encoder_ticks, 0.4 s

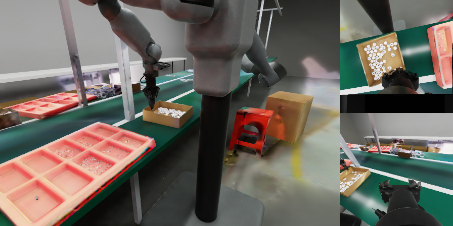R joints 84 -75 -86 116 4 -30 -78, 297 -453 160, 76 30 -58, 36 -93 -1, 89. L joints 139 69 -79 -115 13 -6 53, 318 52 69, 0 1 -100, 18 98 1, 4. Camera -252 745 379, 51 -78 -36, -84 -55 -1
3001,1199,1070,3372,2088,1705,1156,89,3633,2838,1154,745,2199,1974,2647,4

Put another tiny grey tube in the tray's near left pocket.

3001,1199,1070,3372,2088,1705,1156,89,3603,2824,1129,723,2174,1959,2667,0
